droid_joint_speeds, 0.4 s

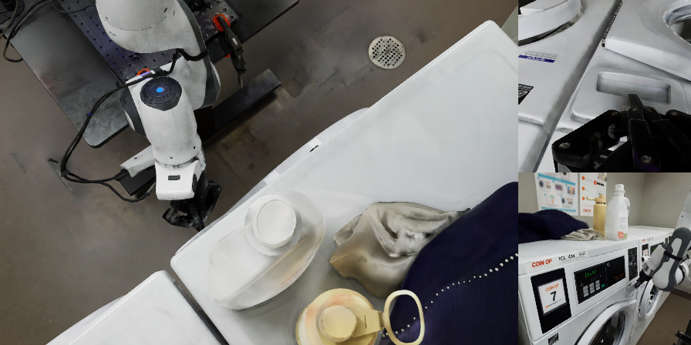R joints -13 20 -16 -149 -17 201 -15, 496 -236 -277, 45 -21 -87, 0 97 -24, 0. Camera 772 -312 1065, -21 17 -96, 64 77 0

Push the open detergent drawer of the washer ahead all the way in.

[0.01, 0.00, 0.00, 0.00, 0.02, 0.00, -0.01, 1.00]
